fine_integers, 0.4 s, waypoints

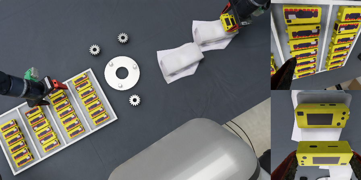R 366 -479 117, 8 26 -96, -95 30 0, 60. L 469 168 102, -25 -35 -90, 3 -93 35, 86. Camera 217 8 919, 15 -10 -98, -55 -84 0
36573,-47860,11673,-17210,23551,2388,6004,46906,16815,10190,27568,-280,-3496,8567

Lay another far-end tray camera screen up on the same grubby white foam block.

36574,-47861,11676,-17210,23551,2388,4686,49939,28495,6103,31371,-1027,75,8680
